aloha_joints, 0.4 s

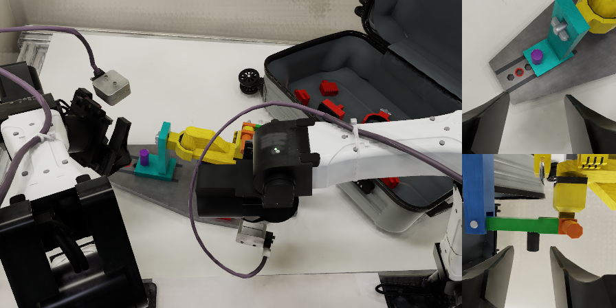R joints 84 113 97 -84 49 -80, 185 20 198, 74 -19 -65, 22 98 -4, 40. L joints 24 59 38 -41 51 51, 238 286 130, 59 -59 -55, -68 -73 5, 59. Camera -252 190 710, 63 -15 -76, -8 -99 13
[0.414, 1.023, 0.664, -0.715, 0.887, 0.893, 0.68, 1.460, 1.970, 1.692, -1.458, 0.847, -1.402, 0.46]

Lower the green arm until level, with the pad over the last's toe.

[0.414, 1.023, 0.664, -0.715, 0.887, 0.893, 0.69, 1.459, 1.963, 1.694, -1.452, 0.844, -1.410, 0.46]
